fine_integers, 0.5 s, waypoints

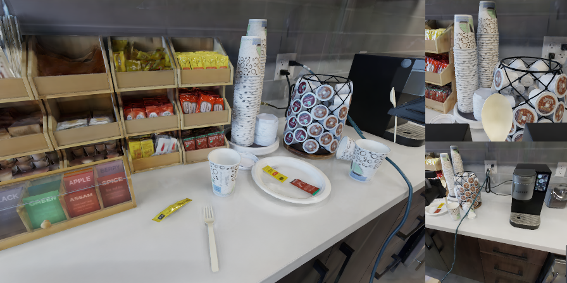R 432 -116 226, 96 29 4, 29 -96 2, 11. Camera 180 538 400, 79 -40 -46, -44 -90 2
43210,-11634,22637,-20213,-3165,-21157,1119

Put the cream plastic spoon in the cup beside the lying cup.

44467,-12965,19056,-19401,-3563,-21592,665
